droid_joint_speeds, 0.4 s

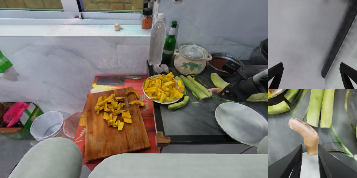R joints 31 76 55 -143 60 68 -30, 434 -307 102, 46 26 -85, 57 -82 5, 23. L joints 38 46 -4 -76 43 28 -1, 61 380 -385, 0 0 -100, 25 -97 0, 89. Torso joints 515. Base. Camera 64 61 508, 70 0 -71, 0 -100 0

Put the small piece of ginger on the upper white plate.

[0.83, -0.04, 1.00, -0.03, -0.52, -0.30, -0.96, 0.81, 0.00, 0.00, 0.00, 0.00, 0.00, 0.00, 0.00, 0.01, 0.000, 0.000, 0.000, -0.003]
